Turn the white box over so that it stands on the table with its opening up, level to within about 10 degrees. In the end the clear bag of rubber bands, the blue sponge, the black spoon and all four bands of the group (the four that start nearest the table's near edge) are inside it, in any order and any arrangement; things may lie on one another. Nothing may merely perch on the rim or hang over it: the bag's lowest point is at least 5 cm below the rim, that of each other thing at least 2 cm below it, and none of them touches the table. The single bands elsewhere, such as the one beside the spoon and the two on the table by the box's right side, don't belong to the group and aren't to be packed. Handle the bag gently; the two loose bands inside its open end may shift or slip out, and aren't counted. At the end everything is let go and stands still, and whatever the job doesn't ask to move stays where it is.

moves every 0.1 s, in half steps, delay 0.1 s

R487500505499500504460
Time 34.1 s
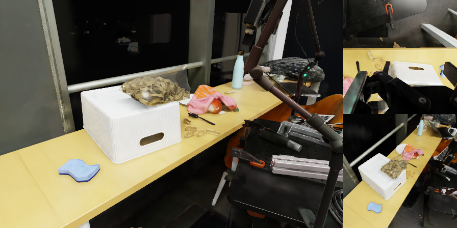C522 R553517404476597501434485426089e685436378

R472500513498498509460
R433500529493498520460
R397500543489496531460
R369504563477500543460
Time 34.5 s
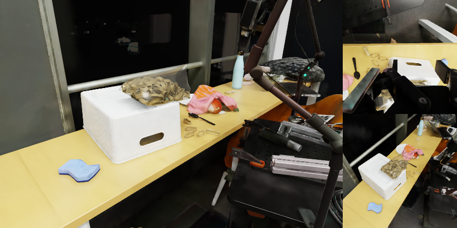C522 R543516408464593499437475426052e680433383

R352508575469504549469
R361514587456512546479
R373516597446520542488
R397514603440524533500
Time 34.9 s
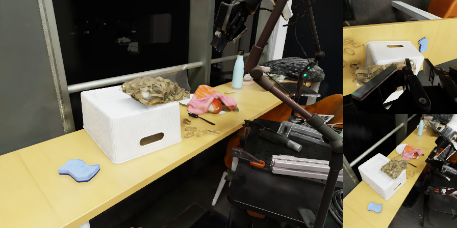C522 R527517418443581484442447438026e669427394

R413508608438528525500
R434504609436528516500
R449502603432528508500
R462500598430526501500
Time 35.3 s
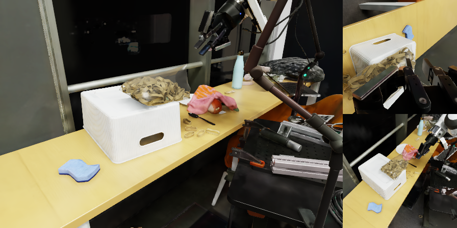C522 R520520434432567469440425470026e656424408

R471502600429526495500
R479508600429524486500
R486512604429524478500
R493518609429524470500
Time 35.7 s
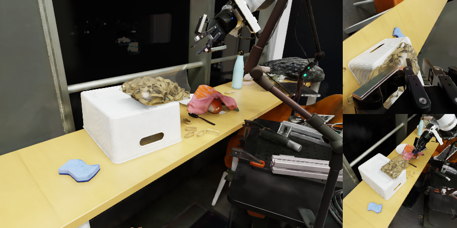C522 R519521447430555455436424507026e644424412

R496522610429524464500
R501530613434524456500
R503534614437522452500
R505540614440520447500
